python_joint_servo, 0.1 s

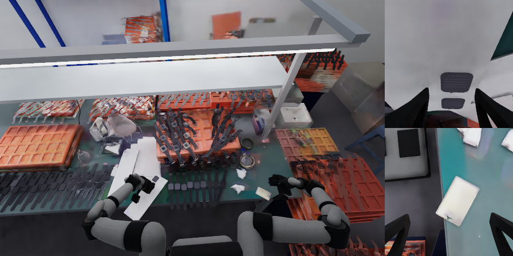R joints 0 102 -20 -93 29 -30 -62, 331 -437 102, 4 49 -87, 100 -8 0, 89. L joints -44 58 -65 -89 -127 -35 11, 433 284 27, 31 -19 -93, 56 83 2, 51. Camera -47 31 1179, 63 -3 -78, -6 -100 -1
right.servo_j([-0.006, 1.785, -0.358, -1.624, 0.510, -0.525, -1.078])
right.gripper.move(0.089)
left.servo_j([-0.766, 1.017, -1.136, -1.551, -2.223, -0.604, 0.187])
left.gripper.move(0.051)

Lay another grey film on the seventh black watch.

left.servo_j([-0.793, 0.998, -1.179, -1.497, -2.215, -0.555, 0.209])
left.gripper.move(0.053)
